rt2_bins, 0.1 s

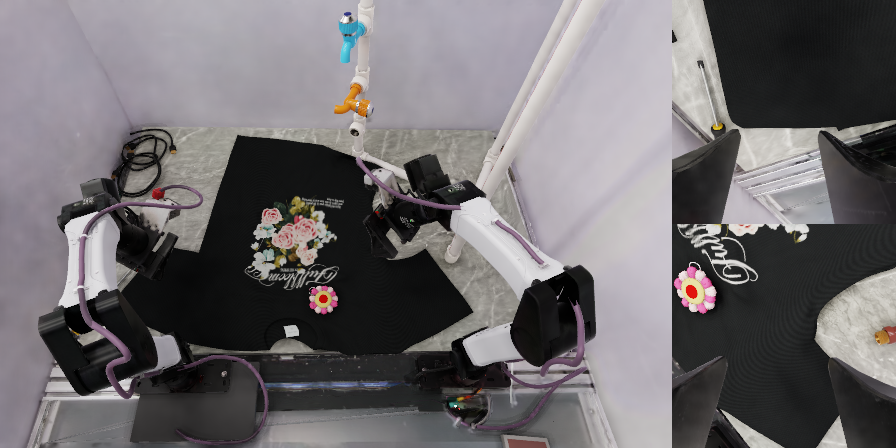R 264 -135 157, 24 55 -80, 82 -56 -14, 87. L 207 389 131, 25 -9 -96, -46 -89 -3, 68. Camera -190 9 945, 53 -4 -85, -2 -100 3

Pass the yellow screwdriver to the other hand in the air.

0 128 128 128 128 128 128 0 126 136 126 130 134 128 76
